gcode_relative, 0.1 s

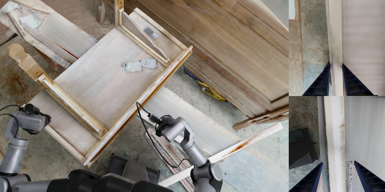R 359 -40 40, 5 21 -98, 97 -24 0, 73. L 123 583 123, -10 20 -98, 92 -34 -17, 28. Camera 278 97 1220, 18 2 -98, 34 -94 5

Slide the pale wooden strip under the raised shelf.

T1 G91 G1 X-6.9 Y-23.8 Z3.2 A0.7 B-0.2 C0.5 S73.8
T2 G91 G1 X0.0 Y0.0 Z0.0 A0.0 B0.0 C0.0 S0.0
